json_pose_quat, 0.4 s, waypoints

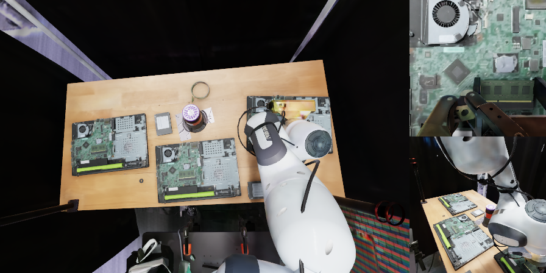R 642 -160 37, 36 3 -93, 9 -100 0, 66. Camera 424 58 861, 16 10 -98, 13 -99 -8
{"arm": {"position": [0.642, -0.160, 0.037], "rotation": [0.008, -0.982, -0.044, -0.183], "gripper": 0.066}}

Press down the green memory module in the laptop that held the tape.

{"arm": {"position": [0.642, -0.159, 0.037], "rotation": [0.009, -0.982, -0.045, -0.183], "gripper": 0.081}}
